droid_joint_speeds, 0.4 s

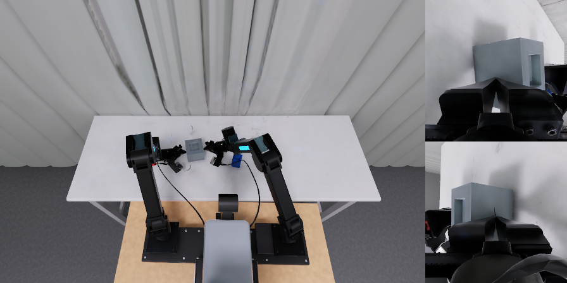R joints 27 144 86 9 -38 -142, 442 100 47, 17 79 -58, 16 -61 -78, 0. L joints 13 129 58 7 52 166, 420 211 51, 44 -70 -56, 4 -61 79, 0. Camera -185 43 1132, 53 1 -85, 2 -100 0

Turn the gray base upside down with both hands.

[0.00, -0.10, -0.03, 0.02, -0.09, 0.21, 1.00, 0.01, -0.12, -0.01, -0.09, 0.11, -0.20, 1.00]
